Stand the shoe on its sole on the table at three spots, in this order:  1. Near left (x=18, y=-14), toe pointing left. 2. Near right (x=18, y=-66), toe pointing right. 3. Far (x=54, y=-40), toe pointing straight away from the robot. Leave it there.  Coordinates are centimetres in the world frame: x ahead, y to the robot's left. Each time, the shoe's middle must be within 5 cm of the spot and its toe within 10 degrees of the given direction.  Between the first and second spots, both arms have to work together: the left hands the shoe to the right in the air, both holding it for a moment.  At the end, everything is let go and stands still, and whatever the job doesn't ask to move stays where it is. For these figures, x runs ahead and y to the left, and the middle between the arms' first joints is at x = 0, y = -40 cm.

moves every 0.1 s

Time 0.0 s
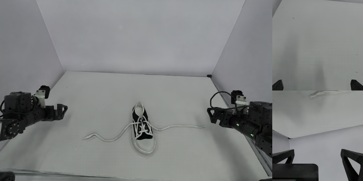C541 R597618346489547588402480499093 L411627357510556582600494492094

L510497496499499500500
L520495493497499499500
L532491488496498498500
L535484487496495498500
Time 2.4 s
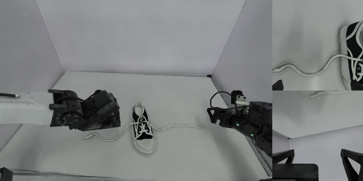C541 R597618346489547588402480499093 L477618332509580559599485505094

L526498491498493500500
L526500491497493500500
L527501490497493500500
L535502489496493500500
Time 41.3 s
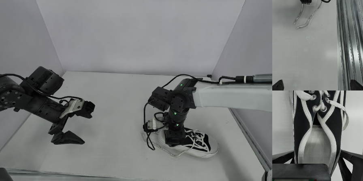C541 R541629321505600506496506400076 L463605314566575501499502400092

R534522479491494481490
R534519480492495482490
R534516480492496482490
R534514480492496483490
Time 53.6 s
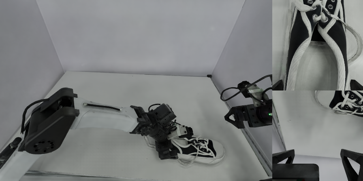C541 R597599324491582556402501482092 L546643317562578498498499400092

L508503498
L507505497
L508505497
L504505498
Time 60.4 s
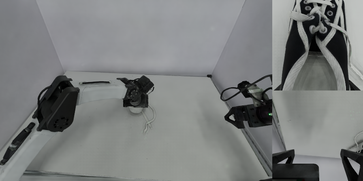C541 R597599324491582556402501482092 L506641379506582557600497493077

L491489522508494501490
L491491522507494501490
L491490522507494501490
L492488522508494501490
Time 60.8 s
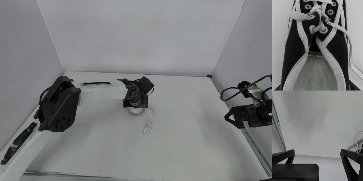C541 R597599324491582556402501482092 L506643379506582557600498494077

L491486521508494501490
L491486521507494500490
L491486521507494500490
L491486521507494500490
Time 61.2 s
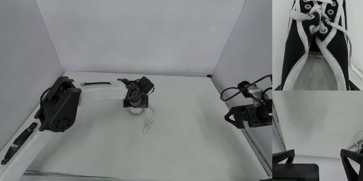C541 R597599324491582556402501482092 L506643380505582557600498495077

L492486519507495501490
L493486515506496501490
L497486509505498500490
L503486503504500499490
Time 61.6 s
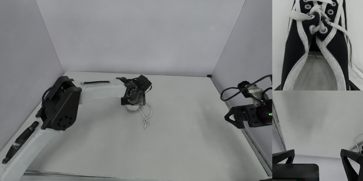C541 R597599324491582556402501482092 L502643384500580560600501500077

L508487499503501498490
L510488498503502497490
L509488499502502497490
L507489500502501497490
L507489500502501497490
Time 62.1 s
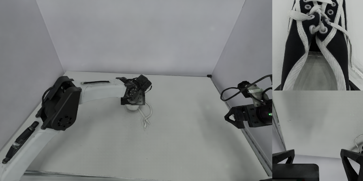C541 R597599324491582556402501482092 L502642385499580561600501500077

L507490500502501497490
L506490501502501497490
L504490501502501498490
L502491502
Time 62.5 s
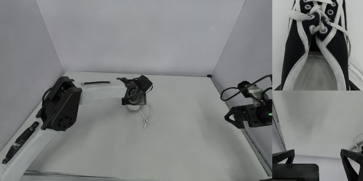C541 R597599324491582556402501482092 L503642384501579561600500499077

L501492501
L500492501
L500494501
L500496500
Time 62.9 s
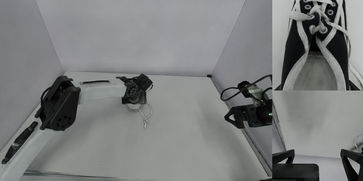C541 R597599324491582556402501482092 L504640385502578562600499499077

hold
L499502500
L499504500
L499504500
L499509499498500501490
L499514499496500502490
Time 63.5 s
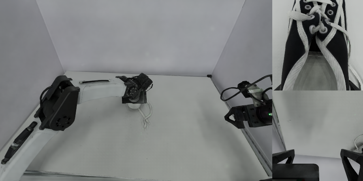C541 R597599324491582556402501482092 L504639385502578563600498499077

L500520499494500502490
L500525498493500503490
L499531495492501503490
L495541492491501505490
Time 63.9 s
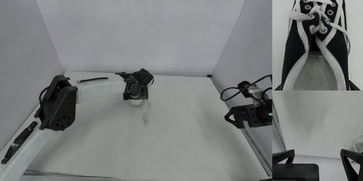C541 R597599324491582556402501482092 L506633387505576565600494499077

L493547490490501506517
L493547490490501506517
L493547490490501506516
L491548489489501507500
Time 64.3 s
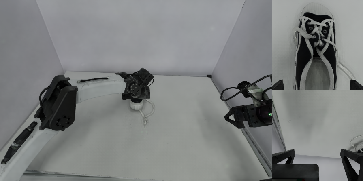C541 R597599324491582556402501482092 L507633387506575566600493499092

L491548488489501508500
L491546489489501507500
L492532483490501506500
L493511479493500504500
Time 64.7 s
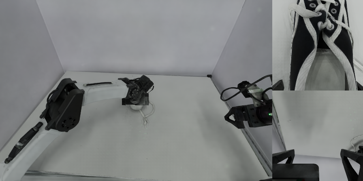C541 R597599324491582556402501482092 L505644385502580560600499498092

L495490477497500501500
L496479474
L496461471
L500443471
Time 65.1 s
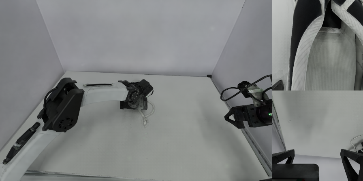C541 R597599324491582556402501482092 L503646379499583556600503498092

L502425467503499497500
L500416463503498497500
L497433471503498498500
L494443476503497499500
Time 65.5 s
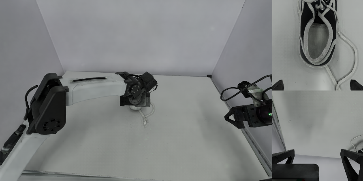C541 R597599324491582556402501482092 L505630369502583556600501496092

L493450482503497499500
L493459488503497499500
L495462493504497498500
L496464498505497497500
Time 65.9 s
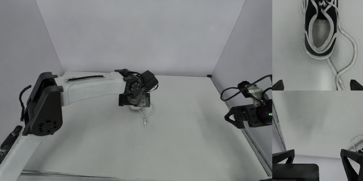C541 R597599324491582556402501482093 L504627366499584554600503497092

L498466499506498497500
L499466499506498497500
L499467500506498497500
L500469500506498497500
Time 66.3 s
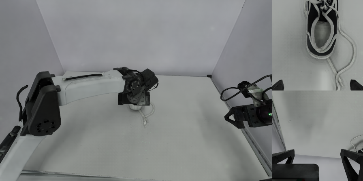C541 R597599324491582556402501482093 L503623366499583555600502499092

L500476500505499497500
L500489500
hold
L499510500
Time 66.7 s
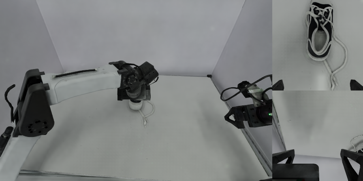C541 R597599324491582556402501482093 L504615366501580560600499500092

L500512500
L500512500
L500512500
L500511500
L500511500
L500511500
L500511500
L500510499
L501507499
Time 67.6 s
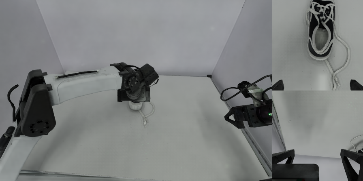C541 R597599324491582556402501482093 L503618366500581558600501500092

L501502500
L502498501
L502498501
L501498500
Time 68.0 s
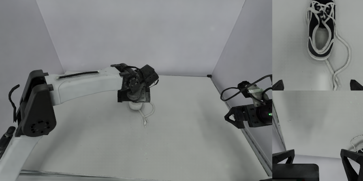C541 R597599324491582556402501482093 L503619366500581558600500500092

L501498500
L501498500
hold
hold
